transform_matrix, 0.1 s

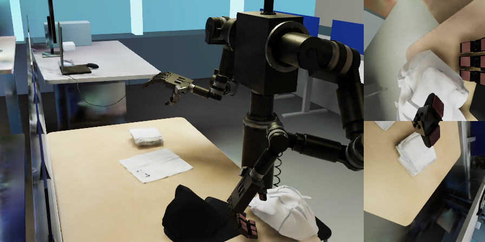R 351 -474 256, 93 2 -37, 1 -100 -1, 117, tips -37 84 167, 69 210 227, 65 238 202, 65 257 170. L 276 495 92, -39 -70 -60, -29 -52 80, 85, tips -28 -95 162, -1 -184 190, -7 -208 165, -8 -226 135. Camera 1034 1673 948, -32 -88 -34, -94 34 0
right matrix: 0.366 0.012 0.931 0.351 -0.005 -1.000 0.015 -0.474 0.931 -0.011 -0.366 0.256; gripper: 0.117; thumb: -0.037 0.084 0.167; index: 0.069 0.210 0.227; middle: 0.065 0.238 0.202; ring: 0.065 0.257 0.170
left matrix: 0.877 -0.286 -0.386 0.276 -0.480 -0.523 -0.704 0.495 -0.001 0.803 -0.596 0.092; gripper: 0.085; thumb: -0.028 -0.095 0.162; index: -0.001 -0.184 0.190; middle: -0.007 -0.208 0.165; ring: -0.008 -0.226 0.135

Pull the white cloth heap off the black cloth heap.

right index: 0.068 0.210 0.227
left matrix: 0.875 -0.342 -0.344 0.269 -0.479 -0.503 -0.719 0.498 0.073 0.794 -0.603 0.091; thumb: -0.028 -0.095 0.161; middle: -0.007 -0.207 0.165; ring: -0.007 -0.226 0.135
